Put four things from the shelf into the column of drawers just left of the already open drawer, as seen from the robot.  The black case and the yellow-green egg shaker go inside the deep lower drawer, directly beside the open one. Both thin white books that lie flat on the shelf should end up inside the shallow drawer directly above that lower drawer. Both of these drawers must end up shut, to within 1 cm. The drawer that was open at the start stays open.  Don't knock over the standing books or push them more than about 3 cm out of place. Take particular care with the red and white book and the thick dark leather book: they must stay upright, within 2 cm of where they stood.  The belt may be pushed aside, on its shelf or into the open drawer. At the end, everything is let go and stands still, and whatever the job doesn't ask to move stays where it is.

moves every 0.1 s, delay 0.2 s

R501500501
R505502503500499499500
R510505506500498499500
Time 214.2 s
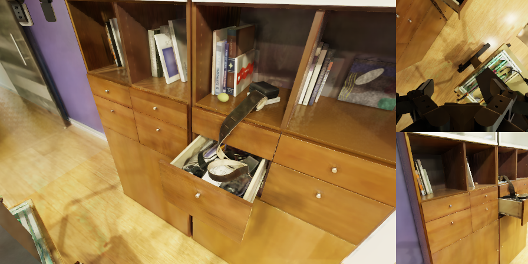C535 R414517373499600498508499400085

R515508510501497498500
R520511513501496498500
R524514517501495496500
R528517520501494496500
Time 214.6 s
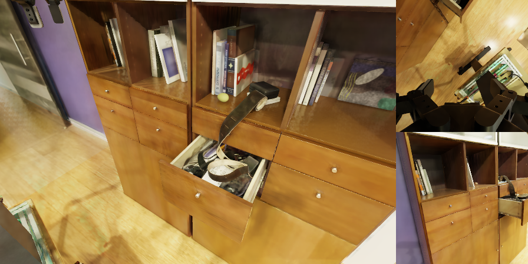C535 R418519375501600499510499401085

R531520523501493495500
R534523525501492495500
R535527528501491494500
R536530531502490494500
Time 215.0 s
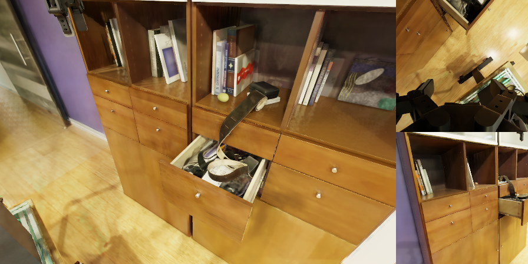C535 R429524383507600501518500402085

R536534533502490493500
R535536535502490493500
R534540536501490492500
R532543537501489492500
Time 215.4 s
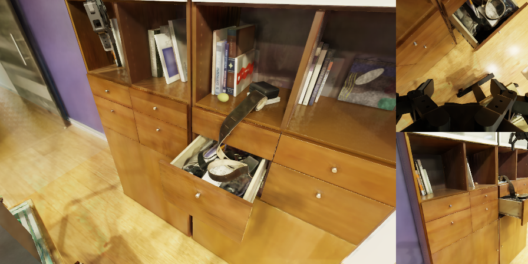C535 R444534394516599505529500404085

R530546537501488492500
R526548538502488492500
R523550538502488491500
R518552537502488490500
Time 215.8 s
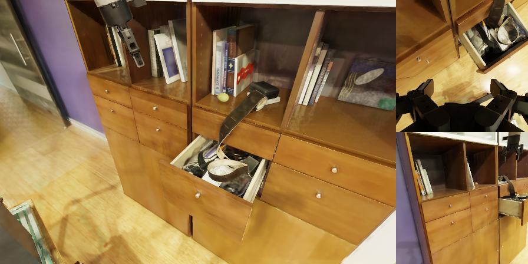C535 R457549407526596510542498409085

R514553535501488490500
R509554533501488490500
R505554531501488490500
R501555529501488490500
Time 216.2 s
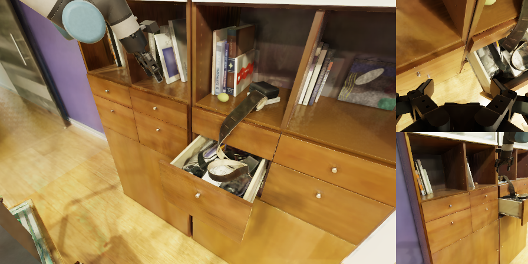C535 R465567421537591517555494417085

R496554527501488490500
R491554523501489490500
R487552520501489490500
R484550516501490490500
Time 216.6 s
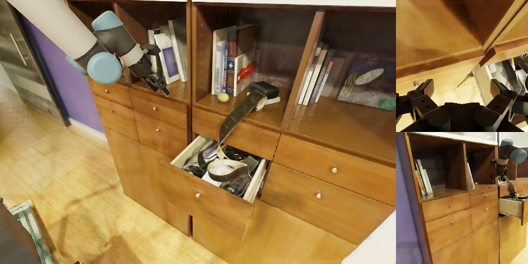C535 R466585432546585525565487425085

R480548513501490491500
R477545509500490491500
R475542506500490491500
R474539504500491491500
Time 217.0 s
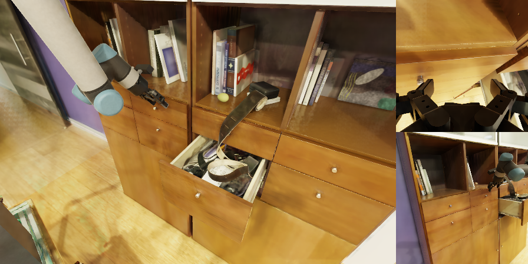C535 R461602438553578533572479434085

R472537501501492491500
R472534498501492492500
R471531495501493492500
R472527494500493493500
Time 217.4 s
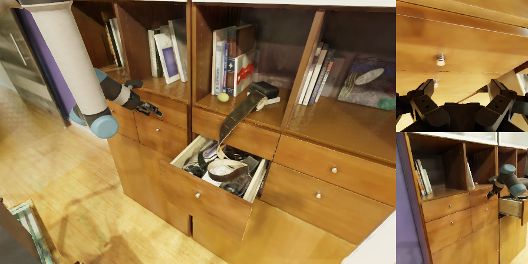C535 R453615440559570540576470442085

R473524494500494493500
R475521493500495494500
R477518492501496495500
R479515492500496495500
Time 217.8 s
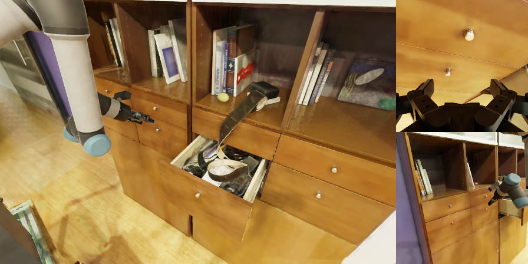C535 R444623439562564546577463448085

R482513492500496496500
R484511493500497497500
R488509494
R491506497499499499500
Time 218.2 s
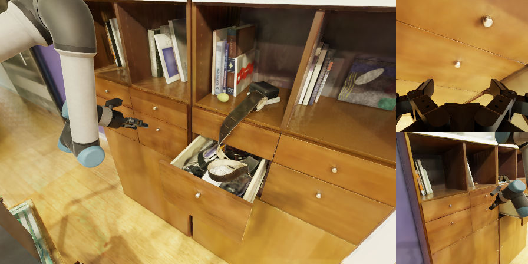C535 R438628436564559550577459451085

R495504498
R496503499
R497502498
R498502498
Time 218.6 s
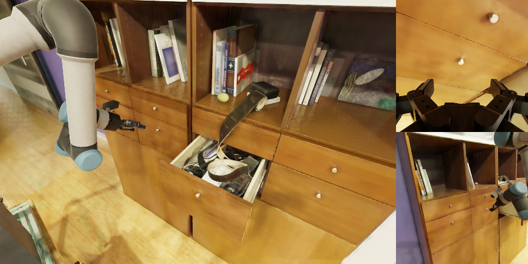C535 R435629436564558550576458451085

R498502498
R499502499
hold
hold
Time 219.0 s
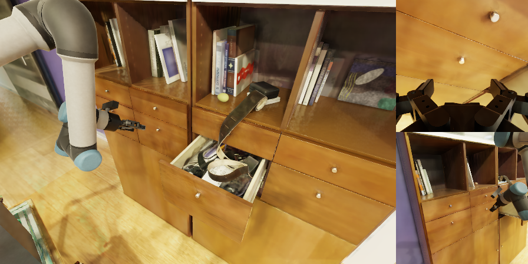C535 R435629435564558550577458452085

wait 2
R509509509
R530527530
R550541547
R547536543
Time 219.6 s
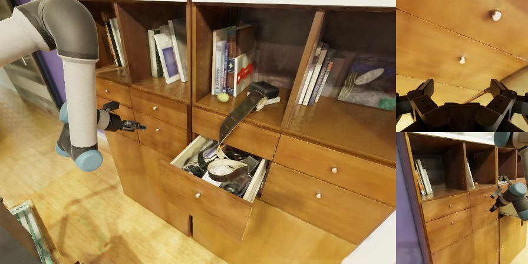C535 R437632437564558550577458452085

R526519522
R507505506
hold
hold
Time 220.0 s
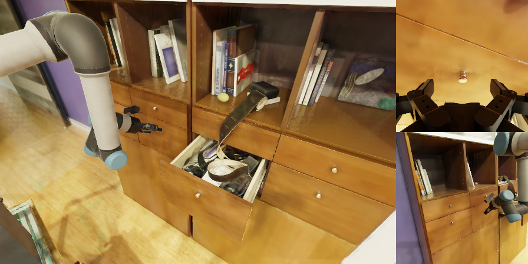C535 R450642450564558550577458452085

hold
R501500500500500500460
R501500500500500500460
R501500500500500500460
R500500500500500500460
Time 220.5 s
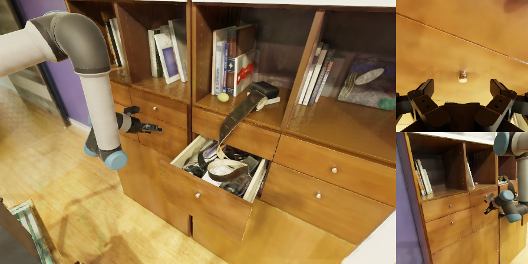C535 R450642450564558550577458452078

R500500500500500500460
R500500500500500500460
R500500500500500500469
R500500500500500500482
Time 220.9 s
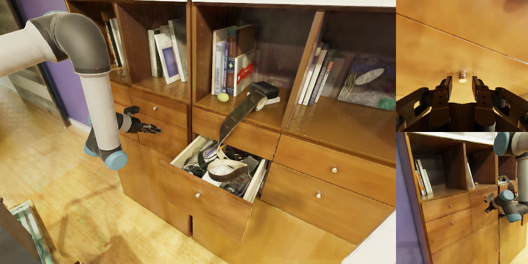C535 R451642450564558550577458452025

R500499498500500500487
R501498499500500500487
R500498498500500500487
hold
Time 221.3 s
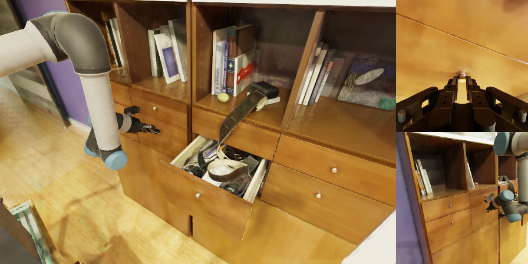C535 R451642449564558550577458452013

R501498500
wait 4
R498498495
R495498490
R493498486
R493498486
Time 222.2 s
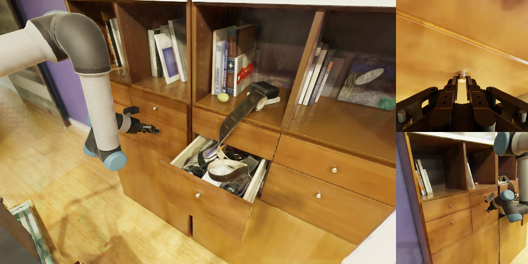C535 R450642448563559550577458452013

R493498485
R492498485
R492498485
R495499489
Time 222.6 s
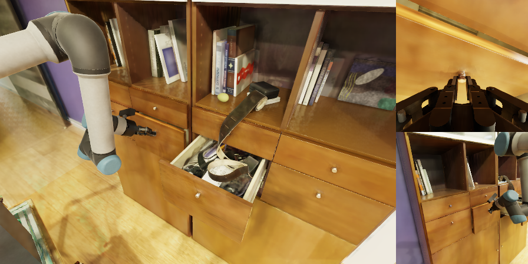C535 R447642443563559550577458452013

R495499489
R494499488
R492499485
R492499485
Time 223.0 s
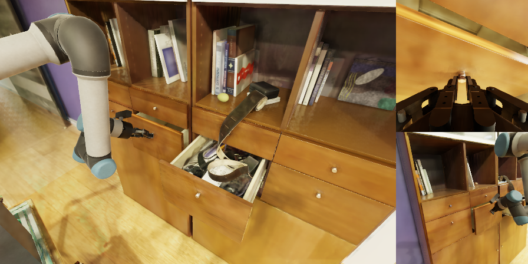C535 R444642439563559550577458452013

R492499485
R492499485
R492499485
R494499488
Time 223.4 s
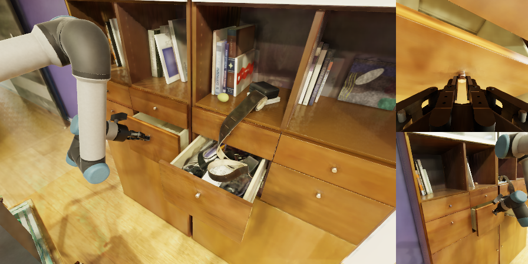C535 R441642434564559550577458452013

R494499488
R494499488
R492499485
R492499485
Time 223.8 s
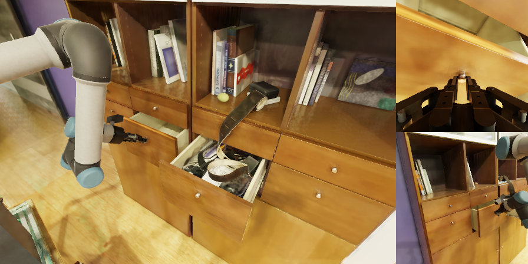C535 R438642430564559550577458452013

R492499485
R492499485
R492499485
R494499488
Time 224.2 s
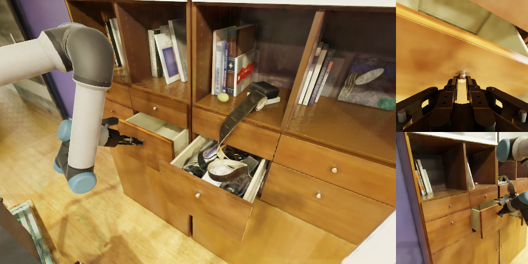C535 R435642425564559550577458452013

R494500488
R493500487
R492500484
R492500484
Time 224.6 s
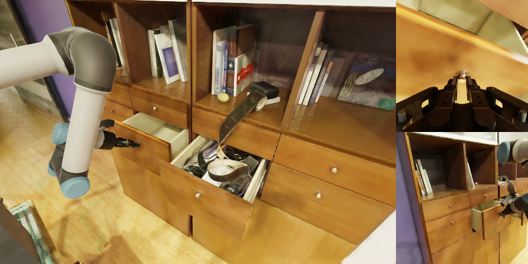C535 R432642420564558551577458452013

R492500485
R492500485
R492500485
R493500487
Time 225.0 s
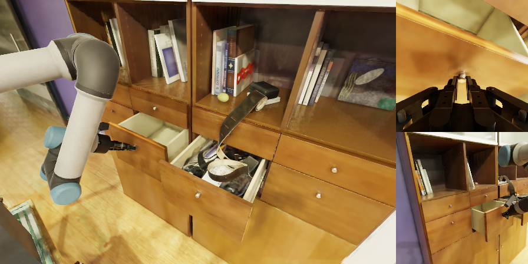C535 R429642415564558551577458452013

R494500488
R495500490
R495500489
R495500490
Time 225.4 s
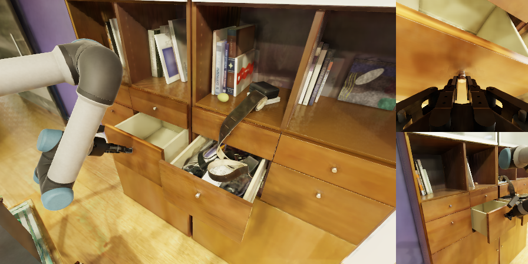C535 R426642411564558551577458452013

R495500491
R496500492
R497500492
R497500493
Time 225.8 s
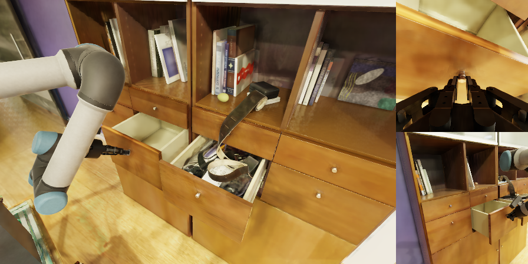C535 R425642408564558551577458452013

R497500493
R497500494
R497500494
R498500495
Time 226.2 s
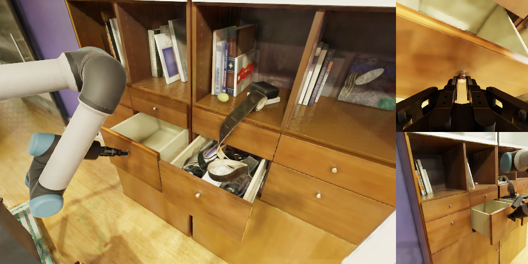C535 R424642406564558551577458452013

R498500495
R498500496
R498500496
R499500496
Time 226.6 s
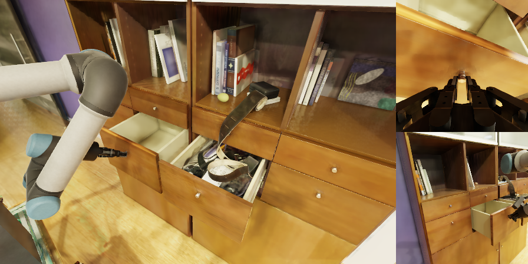C535 R423642405564558551577458452013

R498500496
R498500496
R498500496
R499500496
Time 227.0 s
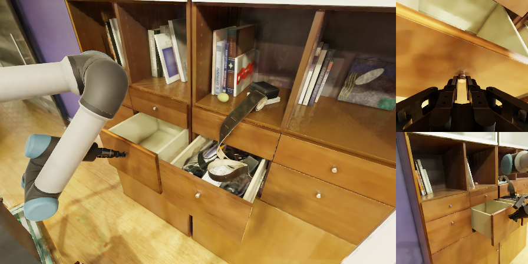C535 R422642404564558551577458452013

R499500496
R498500496
R498500496
R498500496
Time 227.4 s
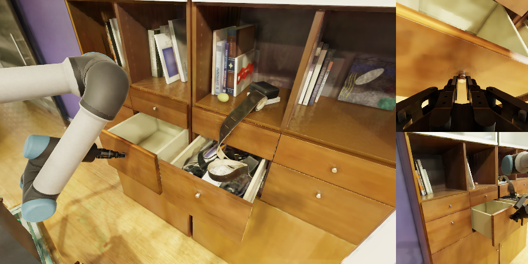C535 R422642403564558551577458452013

R499500497
R499500498
hold
hold
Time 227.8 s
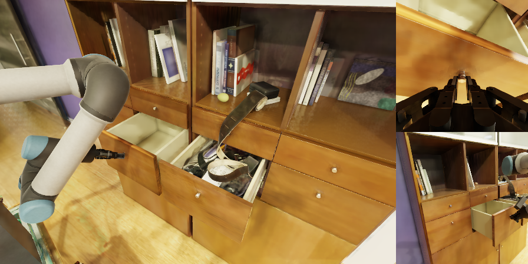C535 R421642403564558551577458452013

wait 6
R500500499500500500540
R500500499500500500540
R500500499500500500540
R499500499500500500540
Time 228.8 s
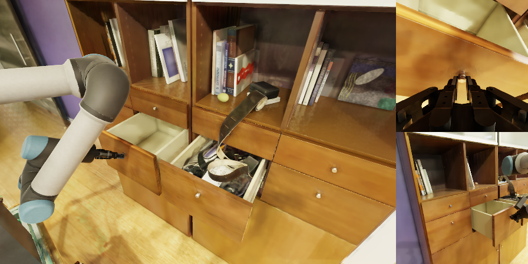C535 R421642402564558551577458452018

R499500500500500500534
R500500500500500500523
R500500500500500500512
hold
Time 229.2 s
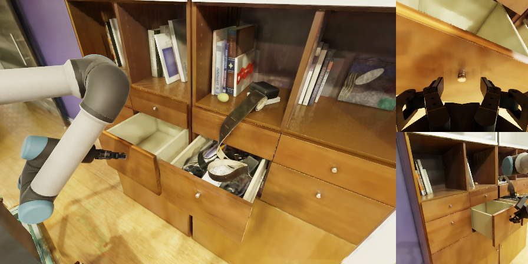C535 R421642402564558550577458452062

hold
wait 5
R493483500
R487467499
R490447499
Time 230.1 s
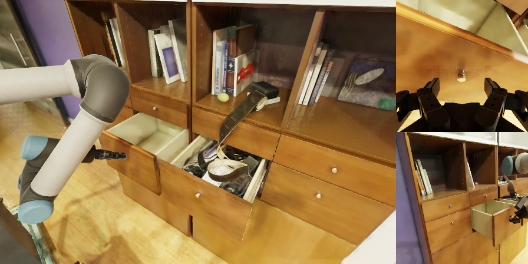C535 R421642402564558550577458452068

R498440500
R514437500499500502500
R525441499498500504500
R541449497496500507500
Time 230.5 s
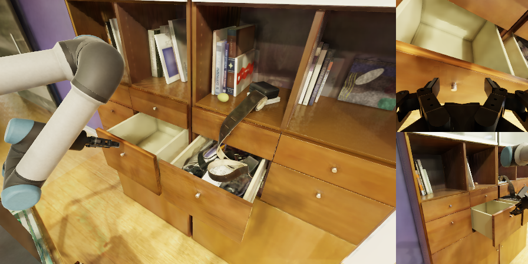C535 R418624402563559550577458452068

R548457496496500508500
R555461495495500509500
R556462495495500509500
R556462495495500509500
